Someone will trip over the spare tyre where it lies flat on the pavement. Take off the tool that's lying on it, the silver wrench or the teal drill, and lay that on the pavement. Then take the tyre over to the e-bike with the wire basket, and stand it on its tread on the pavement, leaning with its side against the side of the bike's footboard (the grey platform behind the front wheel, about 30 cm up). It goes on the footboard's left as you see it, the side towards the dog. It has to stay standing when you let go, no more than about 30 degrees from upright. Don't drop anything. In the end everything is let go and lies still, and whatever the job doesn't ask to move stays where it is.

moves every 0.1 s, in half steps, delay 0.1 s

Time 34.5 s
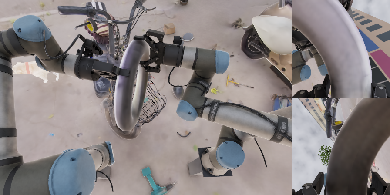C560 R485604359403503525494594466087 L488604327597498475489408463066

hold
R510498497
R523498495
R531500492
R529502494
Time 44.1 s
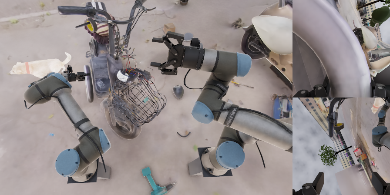C560 R500603355403503525494594466087 L368785471591529530535408482065

L506510499
L504510499
L503512496
L503512496
L500512498
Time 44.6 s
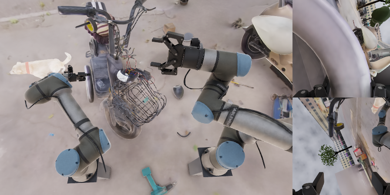C560 R500603355403503525494594466087 L369786471591529530535408482065

L500512498
L500512498
L500510498
L500510498
L500510498
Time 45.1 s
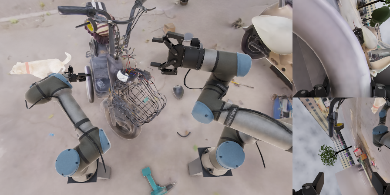C560 R500603355403503525494594466087 L369787471591529530535408482065

L500510498
L500510498
L500510498
L500510498
L500512498
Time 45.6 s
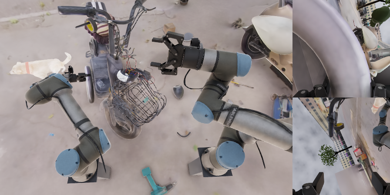C560 R500603355403503525494594466087 L369788471591529530535408482065

L500512498
L500510498
L500510498
L500512498
L500514498
L500500500
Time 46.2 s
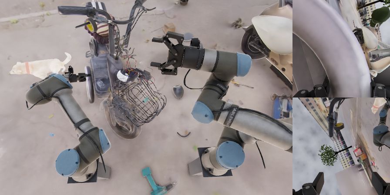C560 R500603355403503525494594466087 L369789471591529530535408482064

L500500500
L502500498
hold
hold
hold
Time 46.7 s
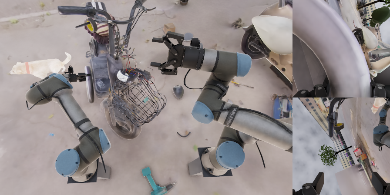C560 R500603355403503525494594466087 L369788472591529530535408482064

hold
L508502499
L514504502
L514502502500500500524
L508502501502500500523
L504500501502500500523
L500500502502500500518
